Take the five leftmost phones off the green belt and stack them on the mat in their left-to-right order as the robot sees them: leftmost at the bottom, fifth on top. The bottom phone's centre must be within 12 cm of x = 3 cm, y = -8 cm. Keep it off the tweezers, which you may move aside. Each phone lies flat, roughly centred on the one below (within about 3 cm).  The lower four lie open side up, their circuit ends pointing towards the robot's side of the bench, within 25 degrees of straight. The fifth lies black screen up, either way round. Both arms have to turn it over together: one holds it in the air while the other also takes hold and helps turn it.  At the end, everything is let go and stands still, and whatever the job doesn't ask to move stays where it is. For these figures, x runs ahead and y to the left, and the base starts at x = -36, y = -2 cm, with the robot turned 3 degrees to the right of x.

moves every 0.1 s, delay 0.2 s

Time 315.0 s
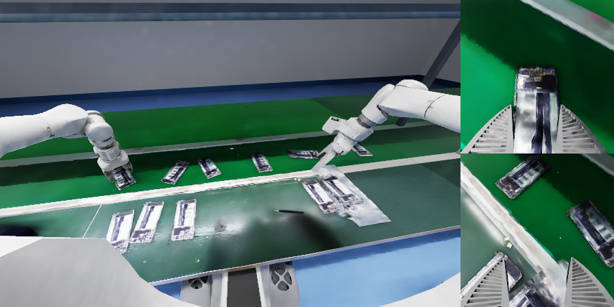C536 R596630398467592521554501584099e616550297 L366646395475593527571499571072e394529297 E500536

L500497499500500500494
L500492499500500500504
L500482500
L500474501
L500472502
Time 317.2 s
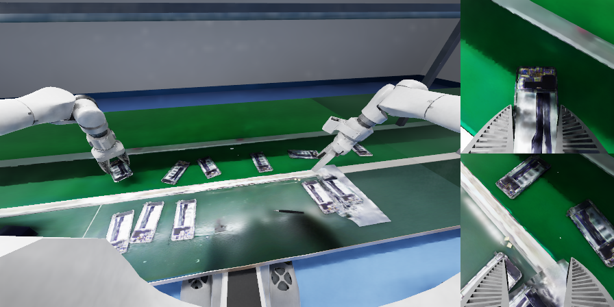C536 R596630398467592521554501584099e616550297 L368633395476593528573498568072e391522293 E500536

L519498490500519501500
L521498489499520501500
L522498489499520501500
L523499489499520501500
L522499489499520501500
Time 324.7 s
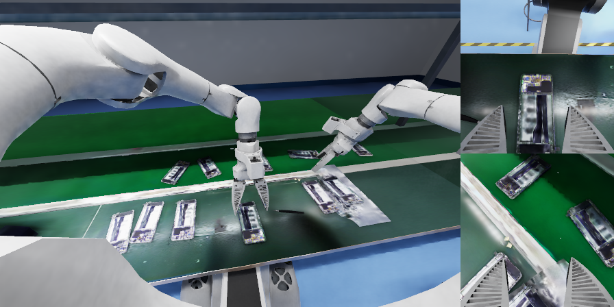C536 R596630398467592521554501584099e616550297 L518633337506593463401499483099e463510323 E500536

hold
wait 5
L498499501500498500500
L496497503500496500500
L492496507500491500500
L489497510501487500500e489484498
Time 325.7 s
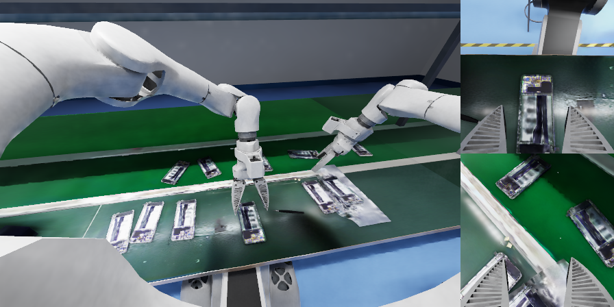C536 R596630398467592521554501584099e616550297 L517632337506593463402500482099e462509323 E500536

L484497514501483500500e485481497
L483494517502482500500
L481496518501480501500
L480497517501479501500
L479498517501479501500
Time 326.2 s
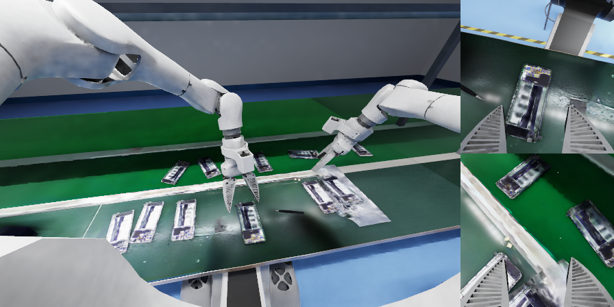C536 R596630398467592521554501584099e616550297 L511631342516593466410500457099e454502322 E500536

L479497518501479500500
L479498518501479500500
L479499517501480501500
L479499517501480501500
L479499517501479500500e473495492
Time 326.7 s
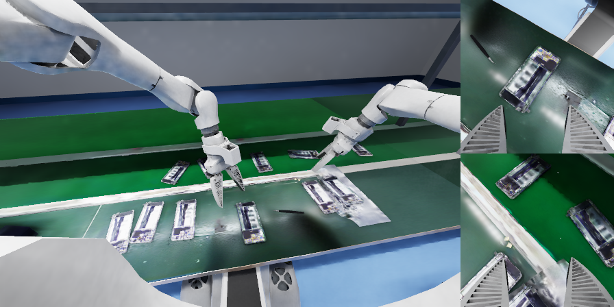C536 R596630398467592521554501584099e616550297 L501630350526593475431500428099e441496320 E500536

L478499517500479501500e473496492
L479499517500479501500
L479499517501480500500
L477500516501480501500
L477500517500479501500
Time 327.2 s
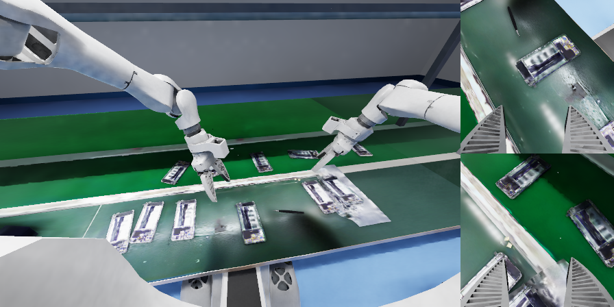C536 R596630398467592521554501584099e616550297 L491630359532594486461500408099e430493316 E500536

L477500517500479501500
L477501516500480501500
L477500515500480501500
L476501516500480501500e481502491
L476501516500480501500e482504492
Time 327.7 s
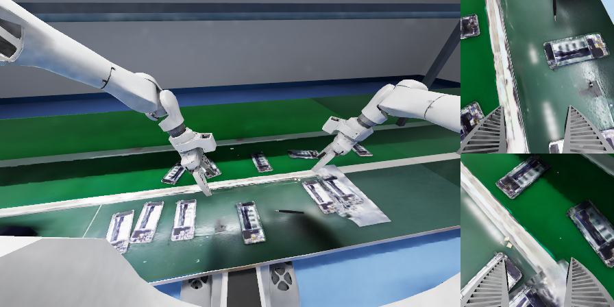C536 R596630398467592521554501584099e616550297 L480630367534594499497500400099e422491312 E500536

L476503514499479501500
L476503513499480501500
L476502515500480501500
L476502516500480501500
L476502515499480501500
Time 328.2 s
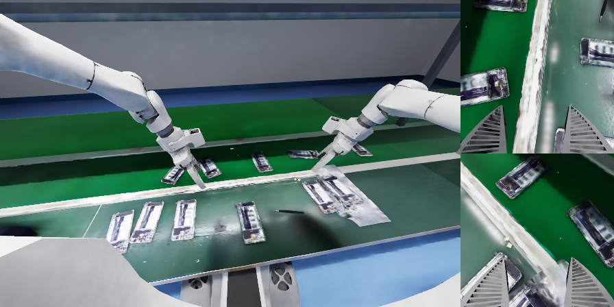C536 R596630398467592521554501584099e616550297 L468630376532594511533500406099e415492309 E500536

L475502515499480502500
L474504515499480502500e490509497
L474504514499480501500e489511497
L470509511498479501500
L472506513499480501500
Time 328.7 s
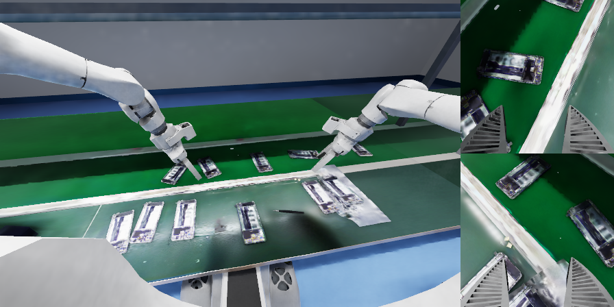C536 R596630398467592521554501584099e616550297 L458629386525594521564500424099e411494307 E500536

L475505513499482501500
L476505512499483501500
L479506510499486501500
L481505508499488501500
L484505507499490501500
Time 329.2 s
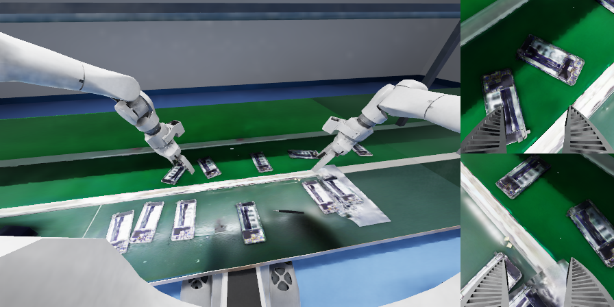C536 R596630398467592521554501584099e616550297 L446631393517595527585500447099e410497308 E500536

L486505507499491501500
L487505506499492501500
L488504505499493500500
L488504504499494500500
L488505504499495501500
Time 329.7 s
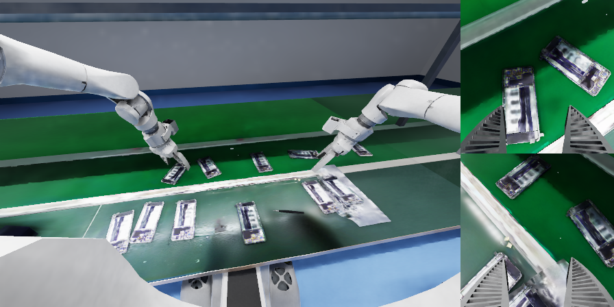C536 R596630398467592521554501584099e616550297 L438632399511595530594500465099e411499309 E500536

L493504501499497501500
L495504501499498500500
L494504502499498500500
L494504501
L496504499499499500500
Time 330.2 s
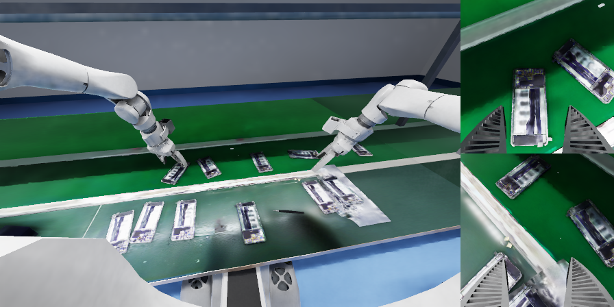C536 R596630398467592521554501584099e616550297 L433633402509595531596500472099e412501310 E500536

L496504499
L496505500
L495506501
L495505501
L496503499
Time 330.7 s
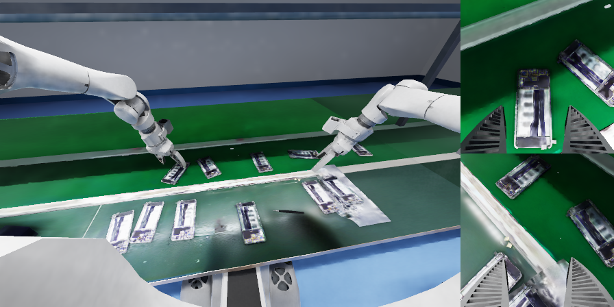C536 R596630398467592521554501584099e616550297 L432634403509595530596499474099e413502311 E500536

L498502498
L498502498
L498502498
L498502498
L498502499
L498502499
hold
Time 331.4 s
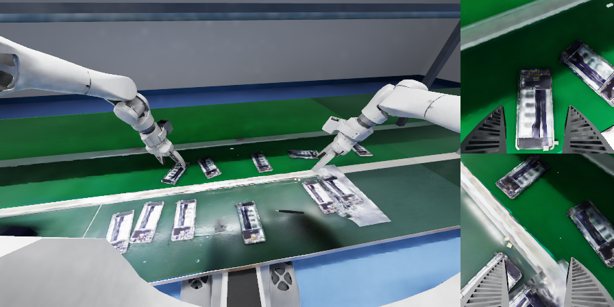C536 R596630398467592521554501584099e616550297 L431635403508595530596500473099e413502312 E500536

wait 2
L501503504
L502506508500499500500
L502514509
L503521508
L503521505
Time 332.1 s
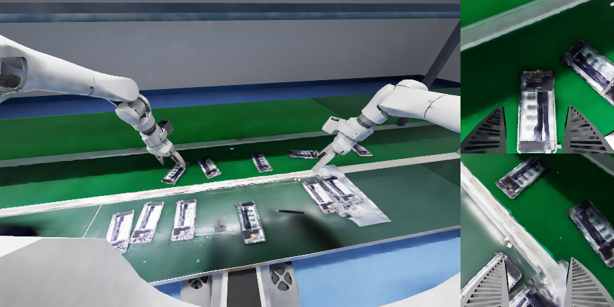C536 R596630398467592521554501584099e616550297 L430637405508595530597501474099e415504313 E500536

L502518502
L501513502
L501510502
L501507502
L501505502
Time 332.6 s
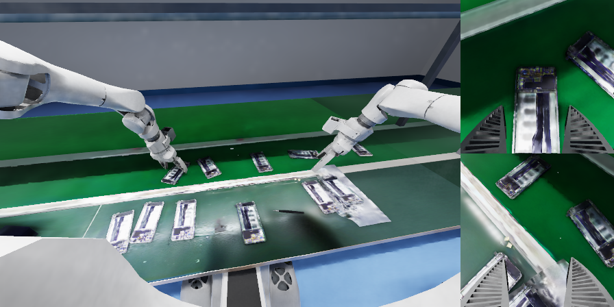C536 R596630398467592521554501584099e616550297 L431645406508595529597500474099e418509316 E500536

L501502503500500500494
L501500503500500500494
L501500501500500500488
L500501500500500500488
L500500500500500500488
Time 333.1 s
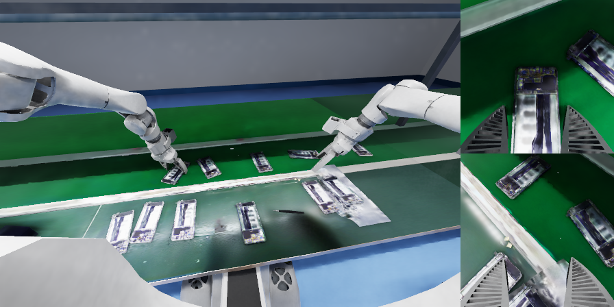C536 R596630398467592521554501584099e616550297 L431647407508595530597500474090e419511317 E500536

L500500500500500500488
L500500500500500500488
L500500500500500500488
L499500500500499500494
L499500500500499500494
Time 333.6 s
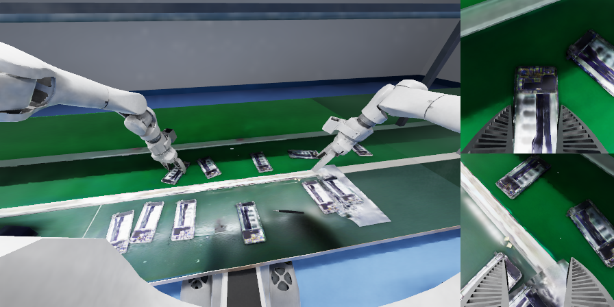C536 R596630398467592521554501584099e616550297 L431647406508595529597500474073e419511317 E500536

L500496500500500500494
L500492500500500500504
L500482501
L500475501
L501472501e490487492
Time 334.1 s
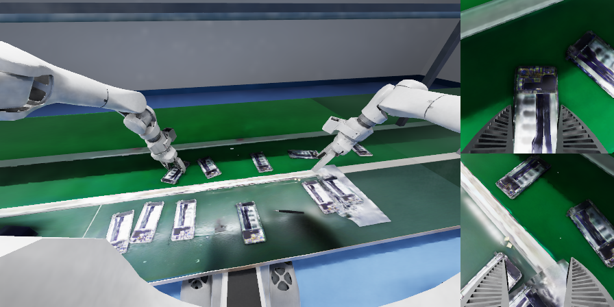C536 R596630398467592521554501584099e616550297 L431645406507595529597500474073e419509317 E500536

L501472501e490488492
L497486499
L498494501
L500498501
L500498501
